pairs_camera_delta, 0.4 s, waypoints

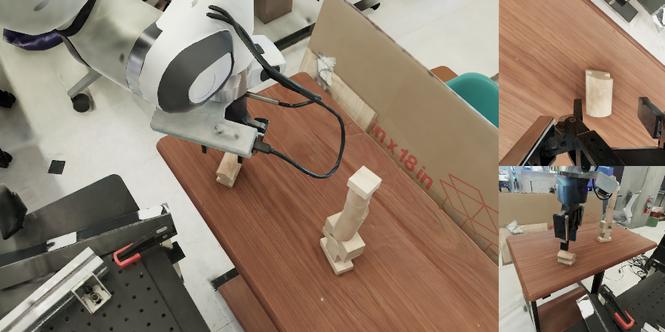R -41 -24 817, -1 55 83, -95 -27 17, 58. Camera 733, 0 -57 -82

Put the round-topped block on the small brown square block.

position x=+6 y=+9 z=+19 rotation rx=-0.6 ry=+0.7 rz=+0.2 grip=-1
